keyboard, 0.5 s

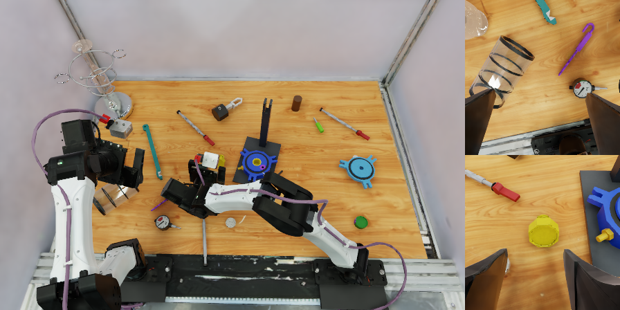R -83 909 478, 24 23 94, 97 2 -25, 60. L -311 757 387, 16 82 55, 96 -1 -27, 93. Camera 962, -2 86 50, 100 2 0

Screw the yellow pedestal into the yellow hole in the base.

R> d12 f14 w25 l1
